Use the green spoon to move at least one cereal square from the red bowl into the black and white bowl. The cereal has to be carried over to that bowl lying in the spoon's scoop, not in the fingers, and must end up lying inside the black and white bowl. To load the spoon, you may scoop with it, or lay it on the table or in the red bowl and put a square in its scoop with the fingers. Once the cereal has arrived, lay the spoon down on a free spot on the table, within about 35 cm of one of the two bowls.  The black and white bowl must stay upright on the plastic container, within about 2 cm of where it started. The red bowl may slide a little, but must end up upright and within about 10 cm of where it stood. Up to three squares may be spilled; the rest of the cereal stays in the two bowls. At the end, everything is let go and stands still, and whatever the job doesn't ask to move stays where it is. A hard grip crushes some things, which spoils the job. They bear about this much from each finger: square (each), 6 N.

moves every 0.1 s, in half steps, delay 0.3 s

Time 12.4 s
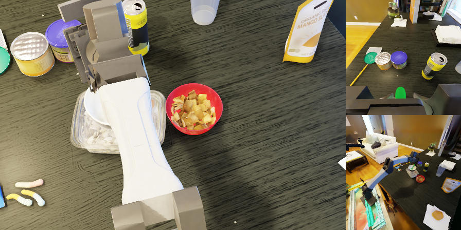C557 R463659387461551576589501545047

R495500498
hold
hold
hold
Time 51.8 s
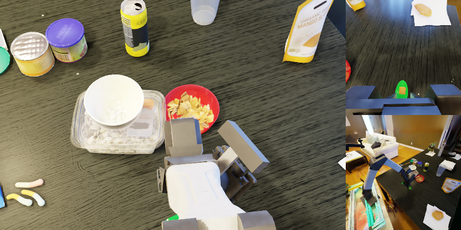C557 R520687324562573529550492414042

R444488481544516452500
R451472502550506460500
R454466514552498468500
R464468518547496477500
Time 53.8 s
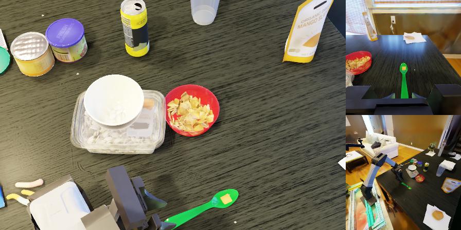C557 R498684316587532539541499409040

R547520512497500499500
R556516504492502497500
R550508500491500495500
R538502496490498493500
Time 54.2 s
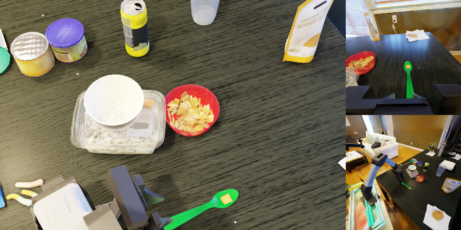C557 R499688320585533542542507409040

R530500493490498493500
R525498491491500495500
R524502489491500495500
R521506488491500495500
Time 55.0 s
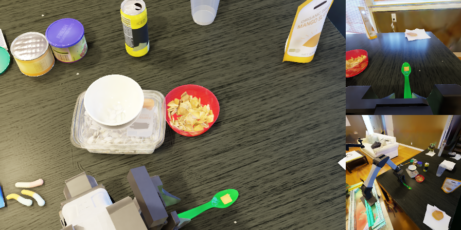C557 R505692321585532541542503409040

R518510486492502497500
R518508487492502497500
R517506488495502498500
R517506488495502498500
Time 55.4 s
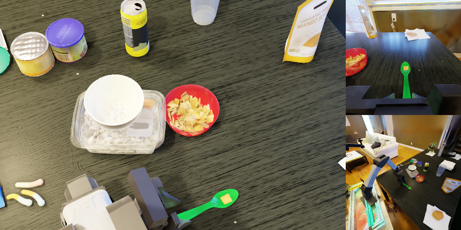C557 R505693320586532541542501409040

R515506489495502498500
R508504494
R503502497
hold
hold
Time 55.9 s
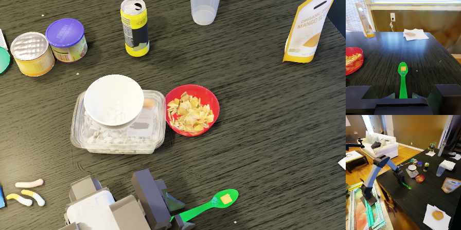C557 R507694319586532539541499409040

hold
hold
R498500501500500500460
R498500501500500500460
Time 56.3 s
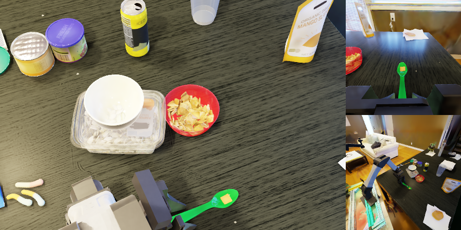C557 R507694319587532539541498409040

R498500501500500500475
R498500501500500500484
R498500501500500500484
R499500503501500502484
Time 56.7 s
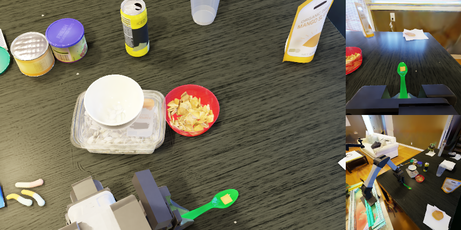C557 R507694319587532539541498409016

R495486509506500504490
R492472512509500505490
R489452520512500508490
R485434526517500510490
R484426529520500511490
R484428529521500513490
R488446523517500508490
R491462515511500506490
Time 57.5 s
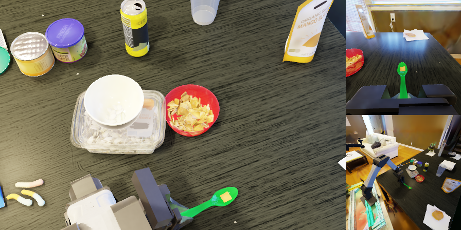C557 R507690320586532540541502409016

R494470511509500505490
R494470511509500505490
R494470511509500505490
R494470511509500505490
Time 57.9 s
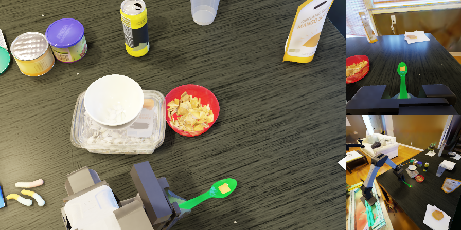C557 R506687321585532541541506409016

R495472509506500504490
R496482506
R497492503
hold
hold
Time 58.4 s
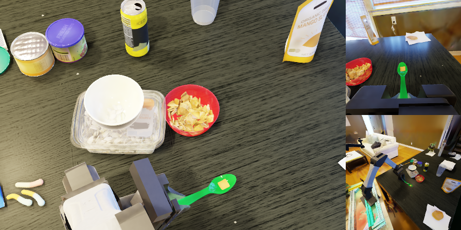C557 R505684323585532542541510409016

R497494503498496505490
R496490502492494508490
R497480497485488511490
R498478490478482514490
R497474488470472516490
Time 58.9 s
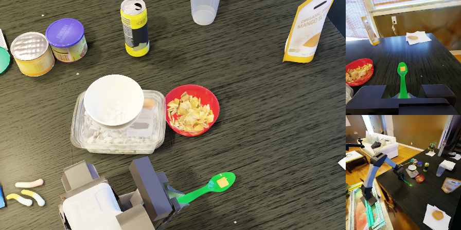C557 R504683324584534543542511410016

R494470485465462515490
R490462487465450511490
R487460486466442508490
R484456489470432500490
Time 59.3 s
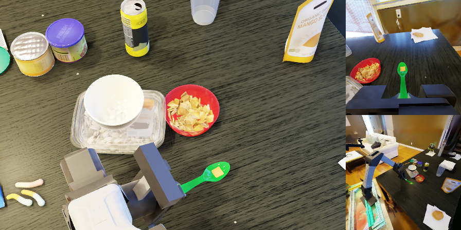C557 R503675326574544550550513414016

R483456492472426495490
R479456498477418488490
R476456504481412482490
R471464513484408479490
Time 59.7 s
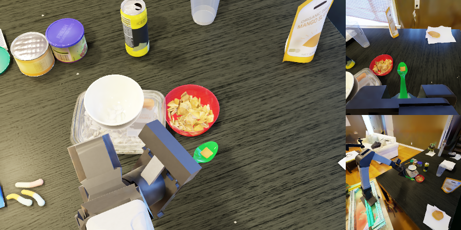C557 R500662328554552566571514431016

R467470519487406475490
R460484529489404474490
R453490538491402475490
R445494553495402483490
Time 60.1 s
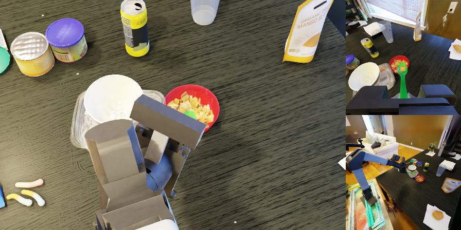C557 R497650332526550583593509465016

R439492571498402490490
R440508568498408495490
R444526556497412497490
R452530539497424499490
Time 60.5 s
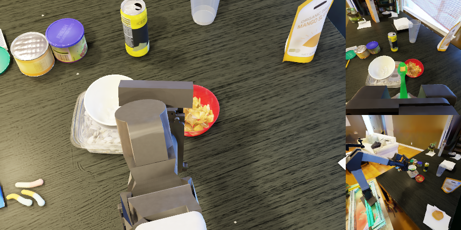C557 R493645340492550586600501508016

R459524531501434502490
R468518523502450504490
R476516519502462504490
R482520513500474500490
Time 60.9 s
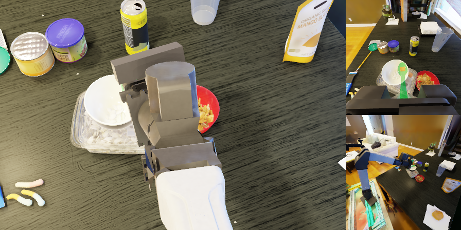C557 R487646348462551577590502543016

R486524508497484499490
R492526508496492500490
R497528508496496500490
R500528509
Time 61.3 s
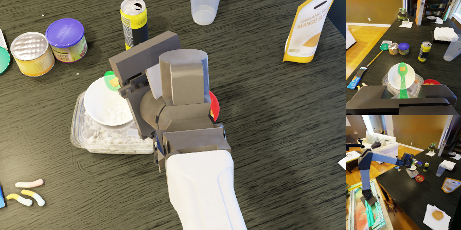C557 R485645349450548572583502556016

R500530509
R501526508
R502514505
R502500504
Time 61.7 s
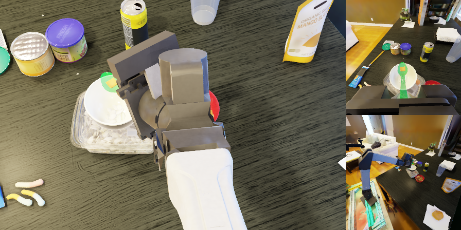C557 R484647350449549571582503557016

R502494504
R499496503
hold
hold
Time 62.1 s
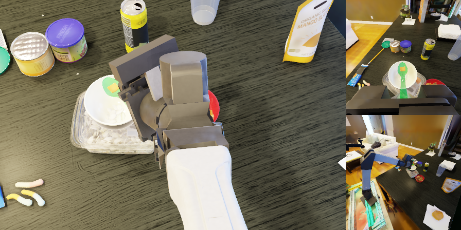C557 R484649350449550570582503557016

hold
R495504504494500496490
R491510509490500491490
R489518514480500485490
R492528517472502477490
R489532516472500471490
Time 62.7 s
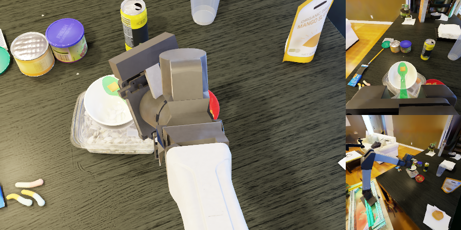C557 R484648351449552568582504558016

R489528514475498467490
R491522510481496467490
R496516511488494468490
R500514509492492466490
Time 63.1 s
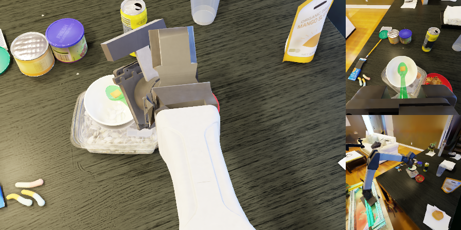C557 R483653352457572554582506557016

R500514509493492464490
R499516507496486460490
R498516505498482455490
R501512502502474451490
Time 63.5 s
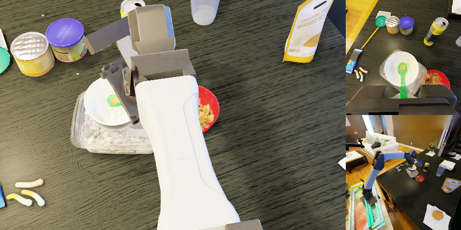C557 R483654353465581548580500560016

R502510505507466447490
R504504505510462443490
R506502504510458443490
R506500504508460444490
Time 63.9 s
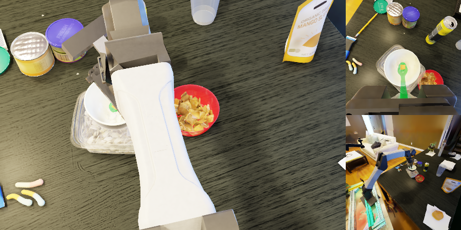C557 R482655354476587543570485570016

R505498502504460446490
R506500504504468455490
R505500502503474463490
R504502500502484475490
